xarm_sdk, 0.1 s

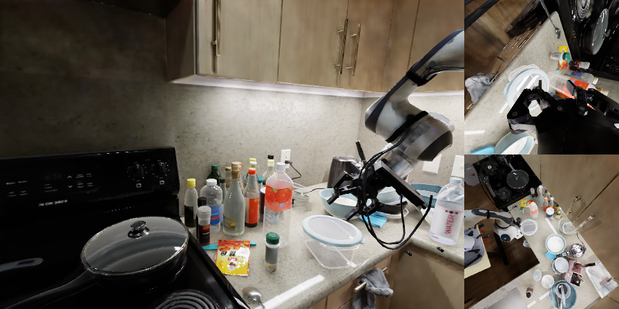R 606 -88 197, 38 49 -79, 47 63 62, 66. Camera 172 475 490, 89 -42 -20, -42 -91 2
arm.set_servo_cartesian([605.8, -87.9, 197.5, 141.9, 0.6, 142.9])
arm.set_gripper_position(638)

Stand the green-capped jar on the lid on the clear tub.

arm.set_servo_cartesian([615.6, -51.8, 203.7, 150.9, 0.3, 143.0])
arm.set_gripper_position(635)
